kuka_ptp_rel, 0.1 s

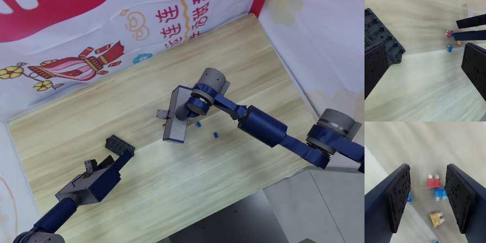R joints -36 110 59 -39 19 80 -19, 510 31 50, 16 21 -96, 81 -59 1, 33. L joints -106 -108 87 -122 -21 113 -8, 455 216 125, 35 -60 -72, -17 -79 59, 72. Camera 372 51 868, 14 -8 -99, -43 -90 1

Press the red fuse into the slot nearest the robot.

R: PTP_REL {A1 0.24, A2 -0.11, A3 -0.78, A4 0.65, A5 0.67, A6 -0.36, A7 0.29}
R: GRIP(31.5)
L: GRIP(69.9)
